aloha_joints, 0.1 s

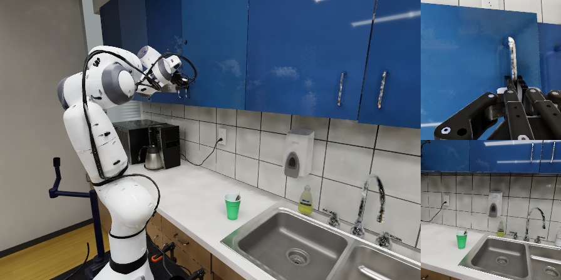R joints -2 -17 34 -108 -22 154 34, 549 382 678, 87 25 -43, -27 96 0, 8. Camera -239 -634 675, 67 70 -23, 72 -69 0
[-0.028, -0.303, 0.594, -1.883, -0.393, 2.689, 0.593, 0.10]

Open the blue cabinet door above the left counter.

[0.110, -0.488, 0.471, -2.060, -0.257, 2.700, 0.491, 0.00]
